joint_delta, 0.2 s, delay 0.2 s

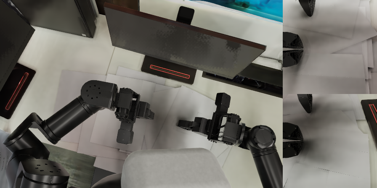R joints -6 -35 24 -100 -114 61 -43, 290 -68 27, 3 58 -81, -4 -81 -58, 0. L joints -15 35 -38 -104 -57 -48 -70, 294 55 33, 1 -34 -94, -1 94 -34, 0. Camera 146 54 1129, 21 5 -98, 22 -98 0

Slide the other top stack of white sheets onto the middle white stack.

R500499501502500499495500 L500498497510490498511500
